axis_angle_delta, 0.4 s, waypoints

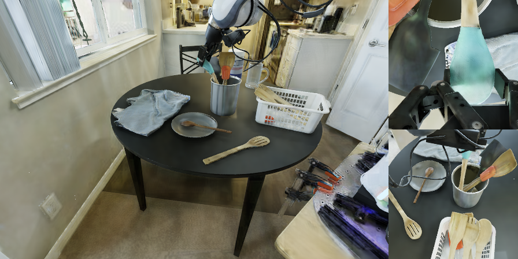R 737 68 240, 42 1 -91, -30 95 -12, 57. Camera 72 645 462, 65 -51 -56, -61 -79 1

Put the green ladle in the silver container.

position: 0.9 -0.2 -0.1; rotation: -0.99 0.09 0.11 1.0; gripper: 1.6
